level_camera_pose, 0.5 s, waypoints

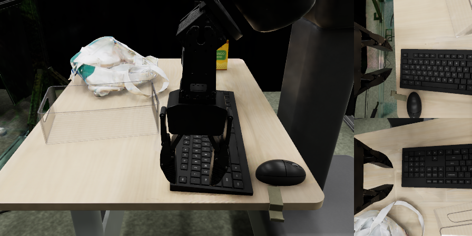R 64 323 899, 0 100 0, -100 0 8, 49. L 26 324 404, -1 100 1, 100 1 -6, 51. Camera 378, 0 47 88, 100 0 0
R516581475500600500400500508049 L507581351499600501600501494051

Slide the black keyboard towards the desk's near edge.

R516584475500600500400500508050 L506584351499600501600501492051
